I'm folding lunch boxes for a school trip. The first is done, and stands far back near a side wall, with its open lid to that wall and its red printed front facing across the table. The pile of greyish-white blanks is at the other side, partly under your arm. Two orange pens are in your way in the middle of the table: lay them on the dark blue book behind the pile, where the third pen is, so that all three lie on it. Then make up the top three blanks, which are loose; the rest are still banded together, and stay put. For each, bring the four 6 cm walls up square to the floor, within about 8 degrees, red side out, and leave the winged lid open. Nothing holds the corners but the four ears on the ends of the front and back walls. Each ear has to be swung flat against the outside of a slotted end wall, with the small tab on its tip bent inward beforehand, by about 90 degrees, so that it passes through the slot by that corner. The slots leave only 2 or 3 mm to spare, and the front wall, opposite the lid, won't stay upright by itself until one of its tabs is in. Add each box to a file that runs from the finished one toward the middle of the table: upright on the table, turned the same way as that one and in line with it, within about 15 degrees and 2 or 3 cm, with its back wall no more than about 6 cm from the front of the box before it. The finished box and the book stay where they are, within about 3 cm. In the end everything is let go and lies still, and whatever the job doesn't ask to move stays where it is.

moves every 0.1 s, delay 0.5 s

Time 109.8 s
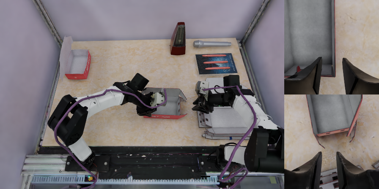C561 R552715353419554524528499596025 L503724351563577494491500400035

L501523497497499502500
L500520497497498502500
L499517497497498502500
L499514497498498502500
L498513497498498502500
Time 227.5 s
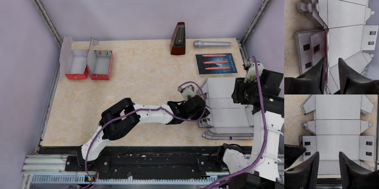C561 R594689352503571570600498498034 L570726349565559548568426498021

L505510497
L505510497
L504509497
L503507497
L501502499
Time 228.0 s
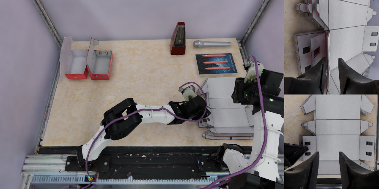C561 R594689352503571570600498498034 L571728350565559548568427498021

L501499501
L500497503
L500498502
hold
hold
hold
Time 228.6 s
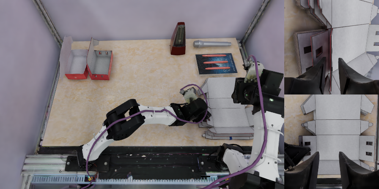C561 R594689352503571570600498498034 L572731349565560547569427498021

L499500501500500499479
L499500500500500499479
L499500500500500500488
L498501500
L498501500
L498501500
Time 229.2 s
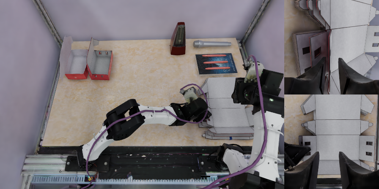C561 R594689352503571570600498498034 L572730349565559548568427499017

L499501500
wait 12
R500500500500500500465 L498488500
R500500500500500500465 L496475499
R501500500500500500478 L493462499
L490447500
L480440501
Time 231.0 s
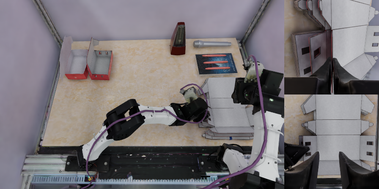C561 R594689352503571570600498498034 L573730349565559548568427499002

L474435502501500496499
L469437503502501495499
R495503502501494501500 L460455507501501496499
R489506504501489501500 L456473511
R485509505501484501500 L454486511
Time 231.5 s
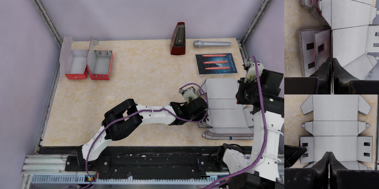C561 R594689352503571570600498498000 L570728348562563547571430500002

R484510506502482501500 L457488512501502498499
R484509507503481501500 L460482512503502495499
R483509507503480501500 L462477513504503493499
R486506506503484500500 L476475510504503492499
R486506507503484500500 L476475511504503492499
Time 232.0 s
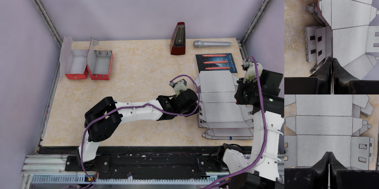C561 R593689353500571570600499501000 L558714349563561548570428500002

R486506506503483500500 L475478511504503493499
R483508507503481501500 L464484511503504494499
R485505505503484501500 L473482510503503495499
R484506505503483501500 L474480511504503494499
R483506505503482501500 L474481509504504494499
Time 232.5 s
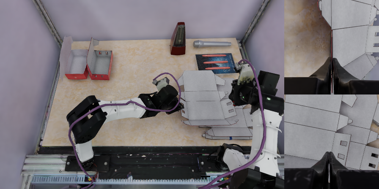C561 R588693354486571569598500520000 L539717353560564548572431502002

R480508505503480501500 L465486509504504495499
R483507503502484501500 L472486509504503495499
R483507503503484501500 L474484510504504494499
R483506504503483501500 L474484509504505494499
R480508504503480502500 L465486510504505495499
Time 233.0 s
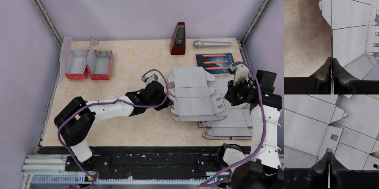C561 R584696356473570566593501537000 L526716358561563548571430502002

R484507503502484502500 L473486509504504495499
R483507502502483502500 L474487506505505495499
R481507502503482502500 L474491504504506496499
R479508503503480503500 L467495505504505496499
R477510503503478503500 L463499506504504496499
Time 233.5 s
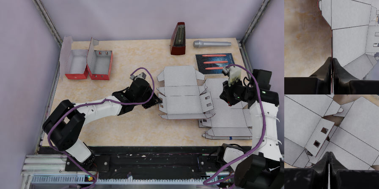C561 R580699357463570562586500551000 L514716361561563548570429502002

R477510503503477503500 L466503503504505496499
R478508502503479503500 L473504500504506496499
R476508503503476503500 L478510499505507496499
R475507504504474504500 L481513499506507496499
R472507505504471504500 L490517500506506495499
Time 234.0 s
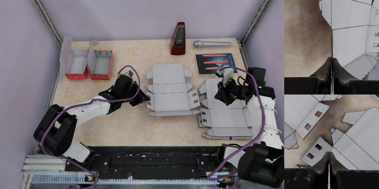C561 R575703359451569553574501568000 L497718366561562549570429504002

R471506505504470505500 L498519502506506495499
R471505503505470505500 L505518503505506495499
R471505502504471505500 L507517503504505496499
R472508500504473505500 L506512505505504496499
R474509499503474505500 L505509506505503496499
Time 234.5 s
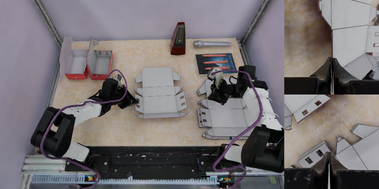C561 R569710361438568538554502584000 L484726366561563548570429504002

R477514498502478506500 L504505504504503496499
R479516498501480506500 L503502502503503497499
R482520497501485505500 L501502499501502498499
R485519497501489505500 L501501499
R488516498502493505500 L501501499
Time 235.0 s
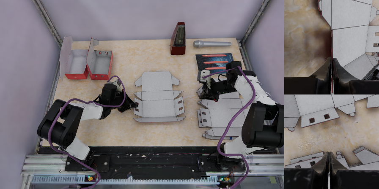C561 R561717365428567518523499597000 L483735365563561548569428502002

R490515496501496505500 L501501499
R491515494499497505500
R491512494498498505500 L500501498
R491509495498498505500 L500501498
R491507493498498505500 L500501498
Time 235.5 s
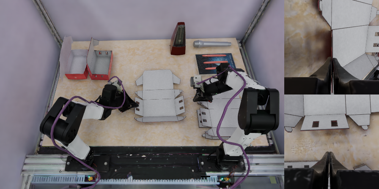C561 R556726366425566504504498600000 L484736366564559549568427499002

R491506492497498504500
R491507492497499504500
R491507492497499504500
R492505491496499504500
R493502491496499504500
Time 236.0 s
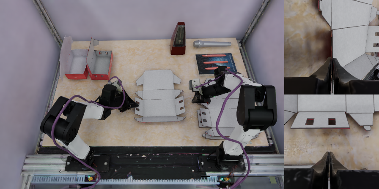C561 R556733367425566505502496600000 L484736366566558549567426498002

R493499491496499504500
R493498491495499504500
R493498490495499504500
R493498490495499504500
R494498490495500504500
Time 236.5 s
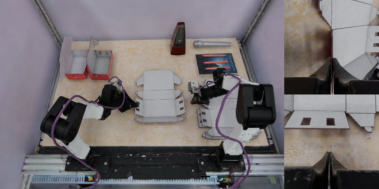C561 R555736367425565505502494600000 L484736366566558548567426498002

R495498492496500503500
R497499493497500502500
R499500495
R500500497
hold
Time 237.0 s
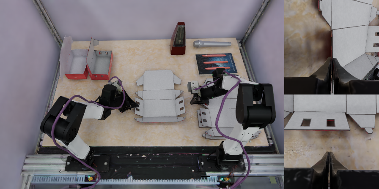C561 R554736367424565504501495600000 L484736366566558548567426498002

hold
hold
hold
R494500499 L501499500500500505499
R487500497 L503498500500500509499
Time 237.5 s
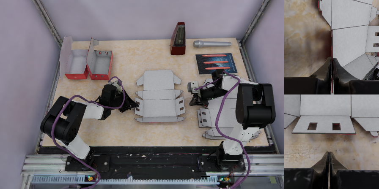C561 R553735365422563502501498600000 L484736366566558548567426498002

R481500496 L504497500500500514499
R479497499503502500500 L504496500499499517499
R484490506505503500500 L503496500500499519499
R489486510506503500500 L501496500500498519499
R491485513506503500500 L500497500500498519499
R490486512505502500500 L501497500500498520499
R489486512506501500500 L501497499500498520499
R489485511506501500500 L500497499500498520499
